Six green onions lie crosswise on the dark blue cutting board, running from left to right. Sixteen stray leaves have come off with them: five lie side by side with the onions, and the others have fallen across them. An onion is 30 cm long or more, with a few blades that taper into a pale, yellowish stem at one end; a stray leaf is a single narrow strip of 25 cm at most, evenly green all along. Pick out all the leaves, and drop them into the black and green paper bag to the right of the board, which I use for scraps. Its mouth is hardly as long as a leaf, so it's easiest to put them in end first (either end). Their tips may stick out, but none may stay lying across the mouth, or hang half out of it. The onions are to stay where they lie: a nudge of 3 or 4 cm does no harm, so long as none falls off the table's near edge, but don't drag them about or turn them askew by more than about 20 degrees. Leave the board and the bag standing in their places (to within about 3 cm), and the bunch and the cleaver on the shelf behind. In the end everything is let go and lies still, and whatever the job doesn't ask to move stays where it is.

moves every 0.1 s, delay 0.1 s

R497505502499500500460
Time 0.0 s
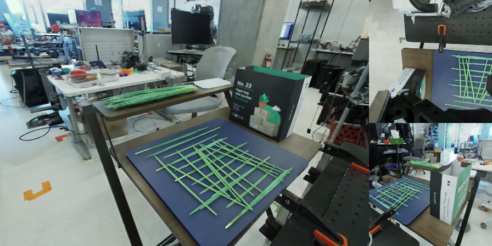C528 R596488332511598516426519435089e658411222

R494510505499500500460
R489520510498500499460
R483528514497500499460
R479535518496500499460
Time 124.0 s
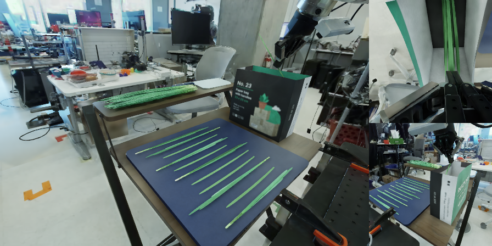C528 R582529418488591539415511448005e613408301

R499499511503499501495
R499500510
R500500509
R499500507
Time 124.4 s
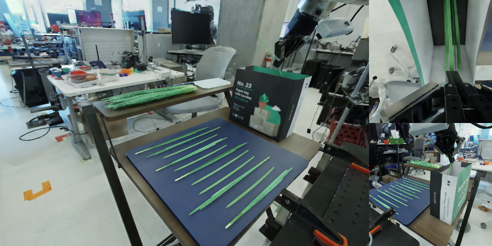C528 R582529420487591541415511448005e613408301

R498500505
R498500503
hold
hold
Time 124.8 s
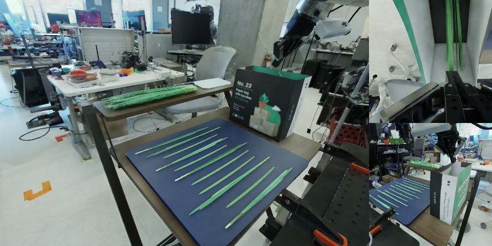C528 R582529421487590541415512448005e612409302

hold
hold
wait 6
R501498499500500500518
R501497499500500500518
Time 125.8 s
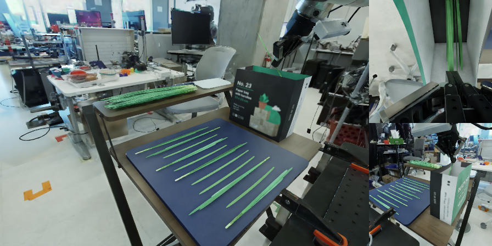C528 R582529422487590541415512448005e612409302

R499494493499498499517
R496492487499495498507
R492490475498491495500
R489490464497487493500
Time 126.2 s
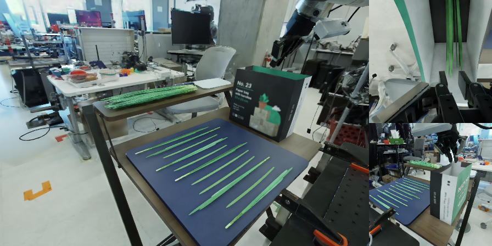C528 R581528421487590541417513446023e612408301

R487493452496484491500
R489496446495482489500
R491500443495481488500
R492504443495480487500
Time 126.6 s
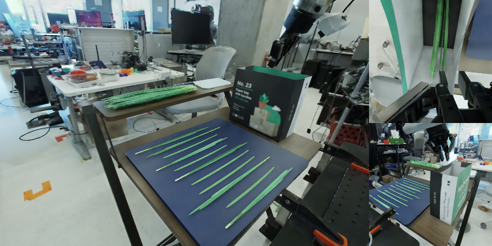C528 R575528412488592538427517434023e613406297

R493508444495479487500
R493510445495478486500
R494512446495477486500
R495513448495477485500
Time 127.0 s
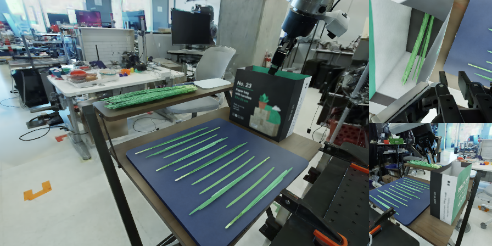C528 R570531399492594532445523420023e613404293

R496514450495476485500
R496515452495476485500
R496516454495476485500
R495516455495476485500
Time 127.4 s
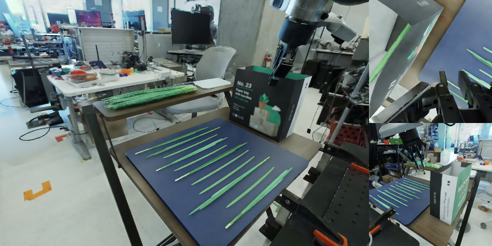C528 R567537386498596527468525408023e612403290

R495517456496476485500
R495518457496476485500
R495520458496476485500
R495522459496476485500
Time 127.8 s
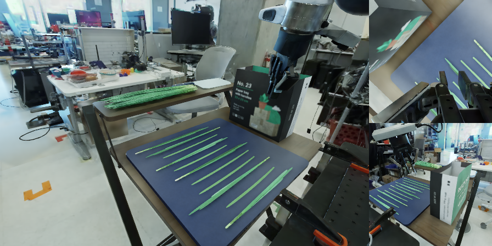C528 R563544372505597523497523403023e610403289

R495525461496476485500
R495527462496476484500
R495529464496476484500
R494530465497477484500
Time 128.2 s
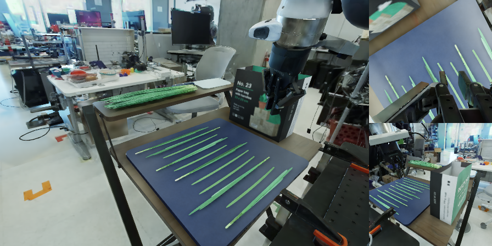C528 R560550362511597521520518404023e606404289

R494531467497477485500
R495531469497478485500
R495532471498479486500
R495533474498480486500
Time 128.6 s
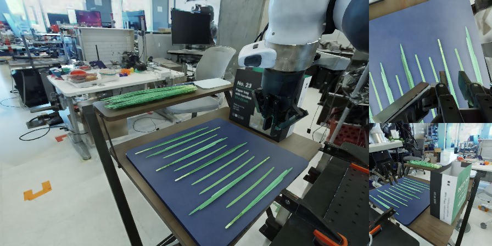C528 R557560351519596520543510410023e600407290

R495535477499480487500
R494537480499481487500
R496538486500486490500
R497538492501491492500
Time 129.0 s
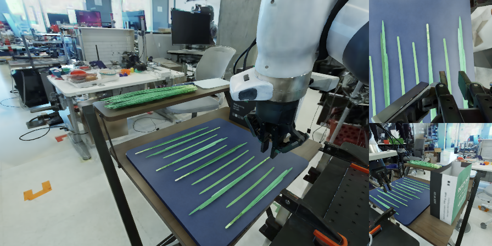C528 R555570342524595521560502420023e592412292

R499528499502495495500
R499525504503498497500
R499522506503499499500
R498520506503500500500
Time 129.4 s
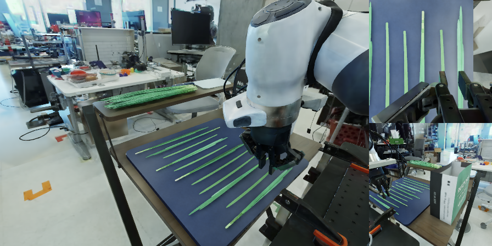C528 R554579339528594521564498424023e585417295

R499519506
R499517506503500500500
R500514506503500500500
R499510506503500500500
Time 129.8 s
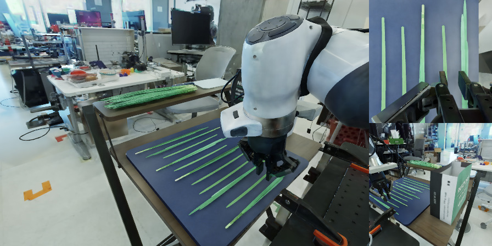C528 R554584339529594521564497424023e582421297

R499508505503500500500
R499508505504499501500
R500507505504499501500
R501507505503500500500
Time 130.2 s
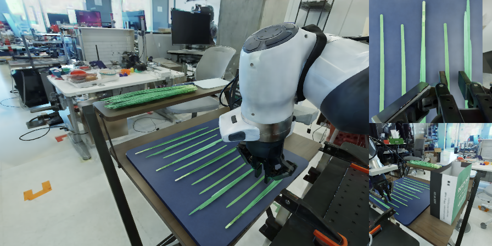C528 R554586339528593521565498424023e580423297

R501505504
R500504505503500500500
R500504504503500500500
R500504504503500501500
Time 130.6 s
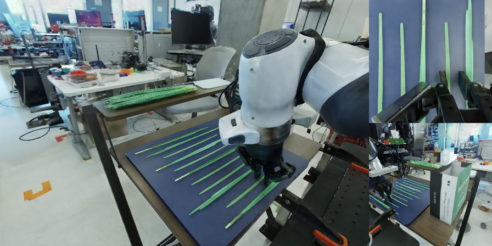C528 R554588340529593521565497424023e579424298

R500503504503500501500
R500502504503500501500
R501501504503500500500
R501501504503500500500
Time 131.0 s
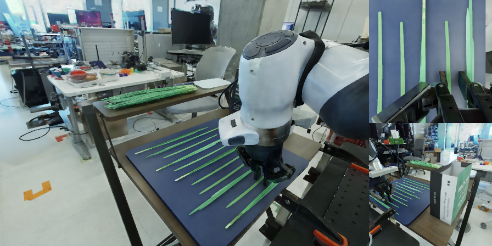C528 R554588339528594521565497424023e579425298

R501501504503500500500
R501501504
R500501502
hold
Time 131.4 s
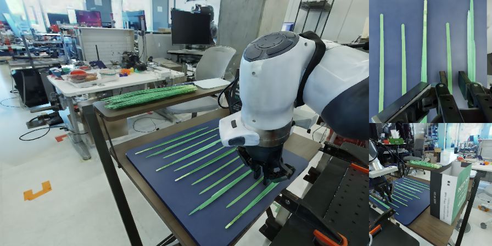C528 R554588340528593523565499424023e578425297

hold
hold
hold
hold
R500501500500500500477
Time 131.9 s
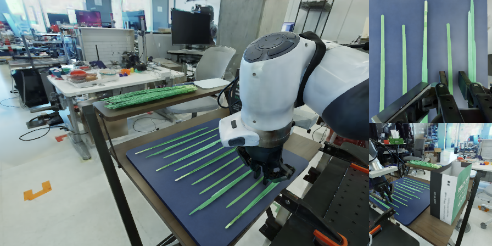C528 R554588340528593524565500424023e578425297

R500500500500500500477
R501499500500500500480
R501498499500500500491
R501493500
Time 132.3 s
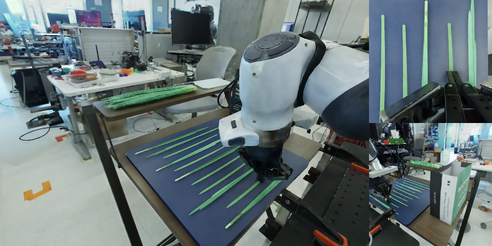C528 R554588341528593524565500424005e578425297

R501488500
R503475504500501501500
R504462507500502501496
R509443515501509505496
R516429520501515507496
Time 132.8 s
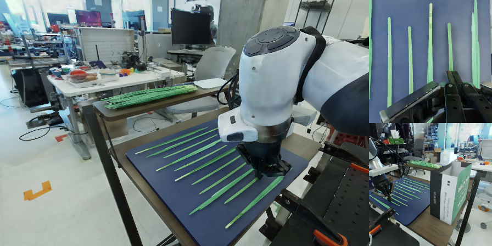C528 R552585343527593525564502423005e580423297

R523423523501520509496
R527423523501522510496
R529428521501522511496
R529434518501522511496
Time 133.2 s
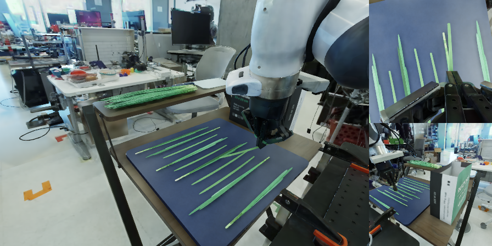C528 R554568354521595524546512412005e592413295

R528440517501522511496
R527445517500522511496
R525448517500523511496
R525451518500523512496
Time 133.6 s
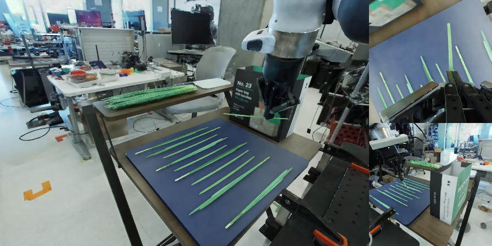C528 R559552364513596524523521405005e605405291

R525453519501522512496
R525455519501522512496
R524457519501523512496
R522458520501523513496
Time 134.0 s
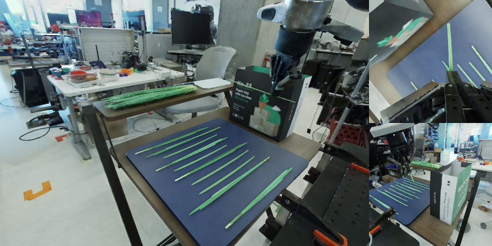C528 R565540375507597525498525403004e612402287

R520460523501524514496
R519461526501524514496
R519464530502524514496
R518466532502523514496
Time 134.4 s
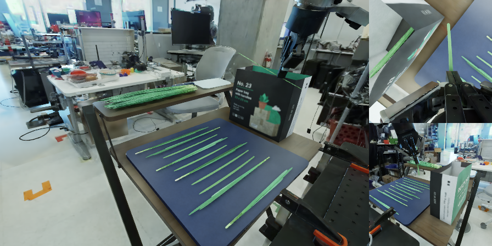C528 R570529384500596527471526408004e618400285

R518470533502522514496
R517473534502521514496
R512481522501515510496
R511487523501514509496
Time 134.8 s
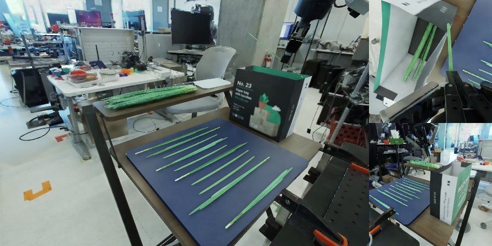C528 R576521396495595532449525418004e620400285

R511492527501515510496
R512499533501517511496
R515507538501517511496
R514519536501516510496
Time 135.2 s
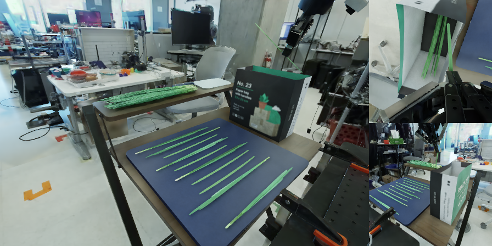C528 R580518405491593535434521428004e619400287

R511526531501514509496
R506525522501510507496
R502524515500507506496
R499520510500505505496
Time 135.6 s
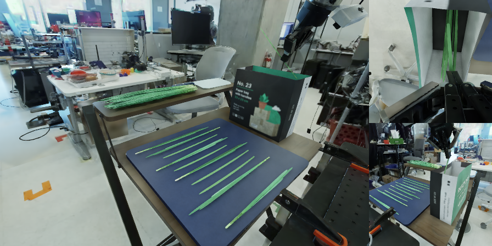C528 R585525414490591539421516441005e615404295

R499517507500504505496
R499513505500503504496
R499511503500502503496
R498509502500501503496
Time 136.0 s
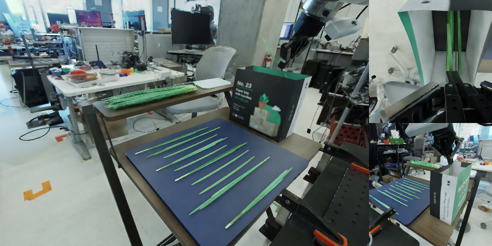C528 R585530416489591540418515445005e613407299

R498508501500501503496
R498508501500502504496
R498506500500501503496
R498505500
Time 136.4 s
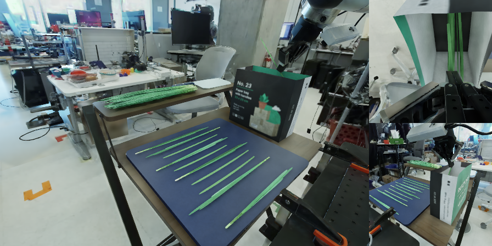C528 R585533417489590541416514448005e612408301

R498505500500500502496
R498503499
R498501499
R498500498
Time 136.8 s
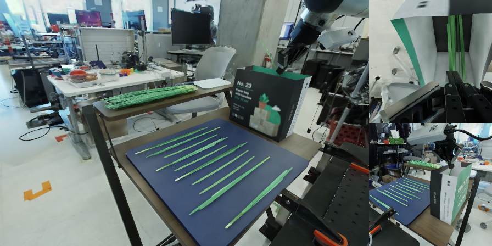C528 R586534418489590542415513449005e612409303

R497498498
R497498498
R497498498
R498498498
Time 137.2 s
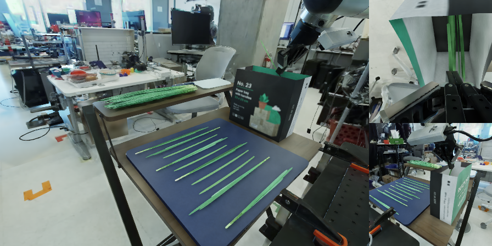C528 R585534418488590542415513449005e612409303

R500498498
R500498498
R500498498
R500498498
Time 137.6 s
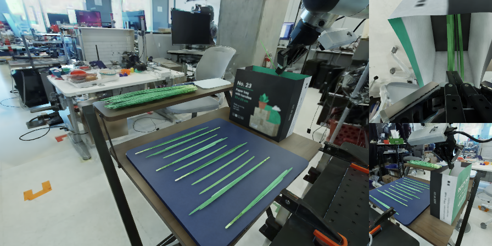C528 R585535418487590542415512448005e612409303

R500498498
R500498498
R500498498499500500517
R500497498499500500517
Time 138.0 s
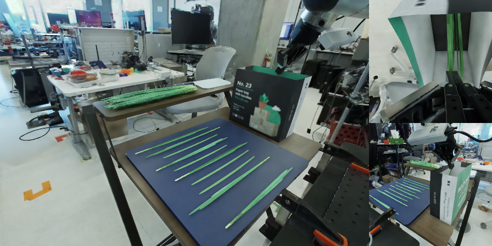C528 R585534418487590542415512448005e612409303

R497489492498497499516
R493482487498494497505
R487474477497489494500
R482470468497486492500
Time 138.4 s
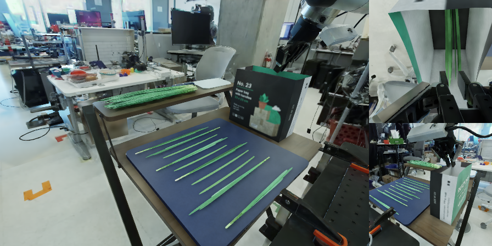C528 R583531417487590541417513445021e613408301

R479473459496485490500
R478478454496485490500
R486487462497490492500
R487492461497489492500
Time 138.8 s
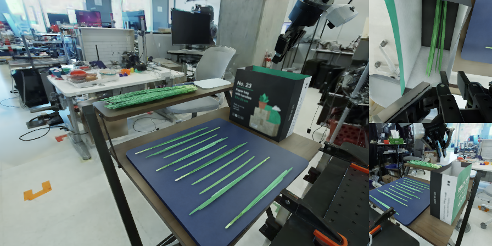C528 R575523409488592537429518432021e615403293

R487495460497488490500
R491498469497491492500
R487499466497490492500
R485500464497488491500
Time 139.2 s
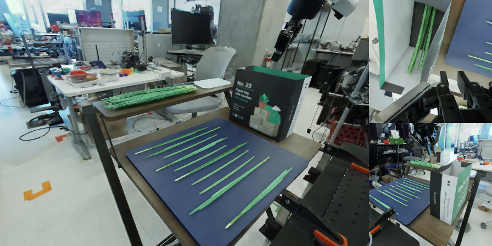C528 R570520398490594532441521422021e617401287

R481503459497484489500
R477504455497482488500
R476507454497481487500
R477509454497480487500
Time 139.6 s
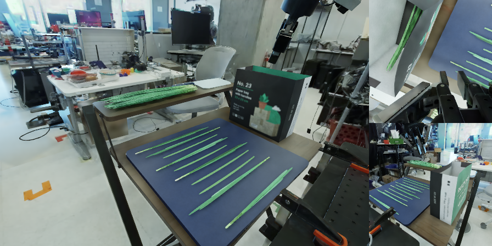C528 R563521389494596528456523413021e618400284

R479513456497479486500
R480515458497479486500
R481519460497479486500
R481521462497478486500
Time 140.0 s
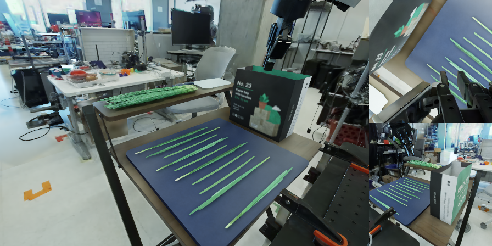C528 R554525374501597524481523405021e616399281

R482526465497478486500
R482530468497478486500
R482536471497479486500
R482539473498479486500
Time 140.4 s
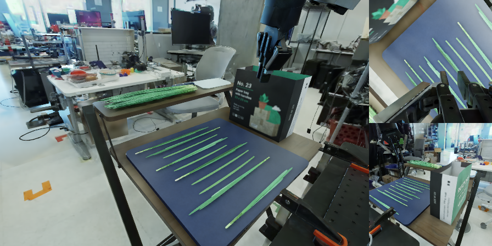C528 R548530364506598521502521402021e613400281

R483542476498479486500
R483543479498479486500
R484545483498479486500
R484547487498480486500
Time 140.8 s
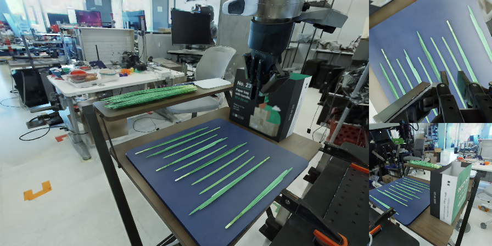C528 R544540354513597519525516405021e606402284

R486549490499481486500
R487551492499481487500
R488553495499482488500
R489555497499482488500
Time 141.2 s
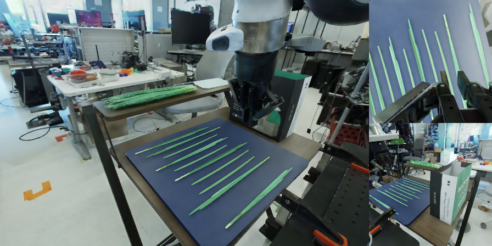C528 R540555347521596519547507412021e595408289

R490556500500483489500
R491557502500483490500
R492556503501487492500
R492552505501491495500
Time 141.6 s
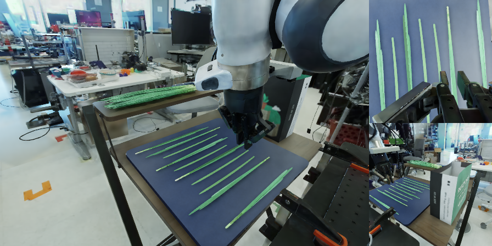C528 R540567346527594520559500419021e587415293

R492540506502494498500
R493535508502497500500
R494530508503498500500
R495527508503499501500
